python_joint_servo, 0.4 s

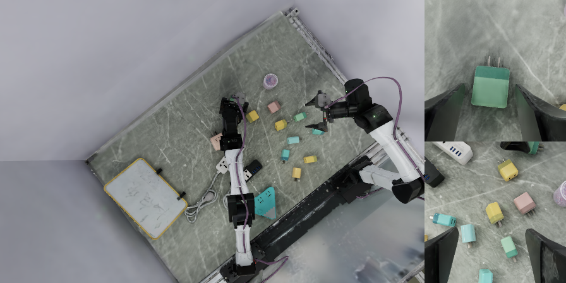R joints -9 79 68 -42 -50 -41, 336 -242 221, 51 70 -51, 79 -61 -5, 80. L joints -32 151 122 0 15 9, 565 -90 38, 59 -67 -46, -75 -66 0, 60. Camera 408 153 1347, 6 -5 -100, -61 -79 0
right.servo_j([-0.153, 1.377, 1.195, -0.735, -0.876, -0.721])
right.gripper.move(0.080)
left.servo_j([-0.561, 2.640, 2.133, 0.006, 0.261, 0.149])
left.gripper.move(0.060)

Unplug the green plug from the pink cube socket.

right.servo_j([-0.160, 1.356, 1.195, -0.738, -0.855, -0.739])
left.servo_j([-0.552, 2.580, 2.139, -0.091, 0.246, 0.145])
left.gripper.move(0.061)
